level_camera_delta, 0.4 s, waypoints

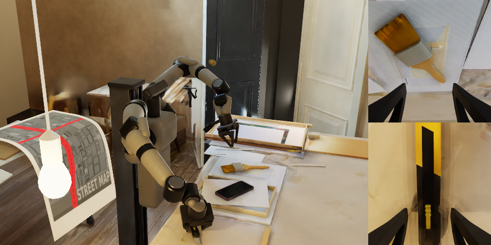R 35 815 1202, -6 92 39, 99 0 17, 49. L 214 711 1697, 32 94 -13, 39 0 92, 53. Base. Camera 834, 0 34 94, 100 0 0

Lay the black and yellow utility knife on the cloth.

R504476501495499498501 L500500500500500500501
